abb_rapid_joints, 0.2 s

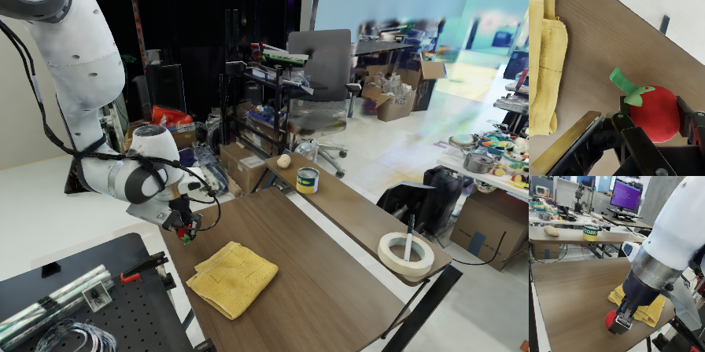R joints 30 37 -1 -136 -3 182 -1, 440 256 48, 12 8 -99, -55 84 0, 43. Camera 286 -435 649, 44 73 -52, 85 -52 0
MoveAbsJ [30.0,36.5,-0.8,-136.4,-3.1,181.7,-0.8], vmax, fine, tool0;
g_MoveTo 43.1;

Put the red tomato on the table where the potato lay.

MoveAbsJ [30.2,39.6,-0.9,-135.7,-3.1,185.1,-0.7], vmax, fine, tool0;
g_MoveTo 3.0;
